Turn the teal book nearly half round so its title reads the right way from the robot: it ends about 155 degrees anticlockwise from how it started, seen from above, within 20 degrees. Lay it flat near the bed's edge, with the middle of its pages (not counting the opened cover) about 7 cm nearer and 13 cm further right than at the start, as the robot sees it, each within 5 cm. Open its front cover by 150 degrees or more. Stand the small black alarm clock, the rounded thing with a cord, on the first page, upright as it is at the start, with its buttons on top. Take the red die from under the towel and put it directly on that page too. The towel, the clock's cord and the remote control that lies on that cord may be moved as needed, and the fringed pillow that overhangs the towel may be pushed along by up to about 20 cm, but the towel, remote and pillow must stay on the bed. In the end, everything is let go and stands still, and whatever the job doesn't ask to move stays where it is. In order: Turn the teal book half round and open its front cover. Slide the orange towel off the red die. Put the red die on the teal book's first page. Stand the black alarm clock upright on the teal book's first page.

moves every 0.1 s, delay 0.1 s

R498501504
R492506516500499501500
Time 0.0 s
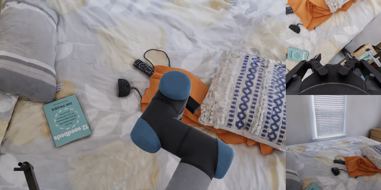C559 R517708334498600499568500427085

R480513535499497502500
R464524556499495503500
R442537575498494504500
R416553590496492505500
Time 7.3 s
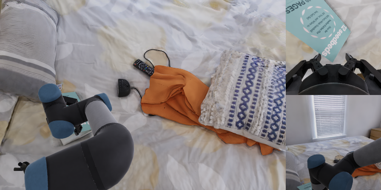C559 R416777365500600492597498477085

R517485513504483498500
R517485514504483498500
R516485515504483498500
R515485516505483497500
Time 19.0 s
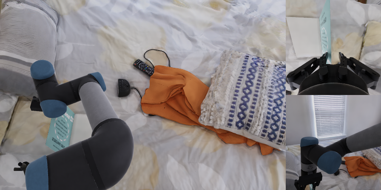C559 R401759380483599496401483501040

R476514495499500505500
R476515495499500505500
R476515495499500505500
R476515495499500505500
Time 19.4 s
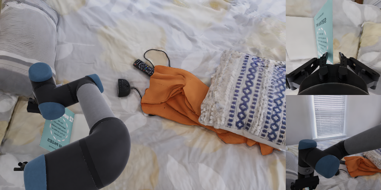C559 R395761379479598496402479501040

R477516495499500505500
R478518495499500505500
R479519494500500505500
R480520494500500505500
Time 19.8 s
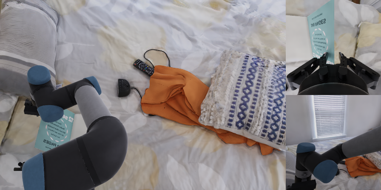C559 R391763378476597496403476501040

R482522493499500505500
R483523493499500505500
R484524492499500505500
R484525492499500505500
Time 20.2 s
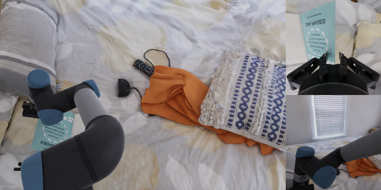C559 R386767377471596497404471501040

R486526492499500505500
R486526492499500505500
R487527492499500505500
R488527492498500505500
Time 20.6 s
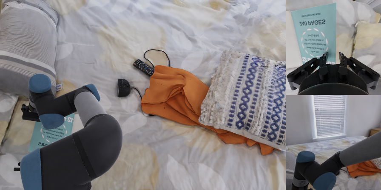C559 R382772377467594497406467501040

R489527492498500504500
R491527492498500504500
R492526492499500504500
R493525492499500504500
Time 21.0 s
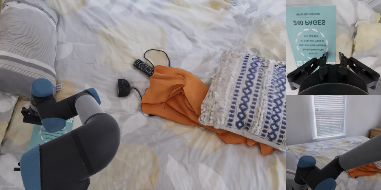C559 R380777376463593497407463501040

R494523492499500504500
R495519493499500503500
R498511493
R501503494
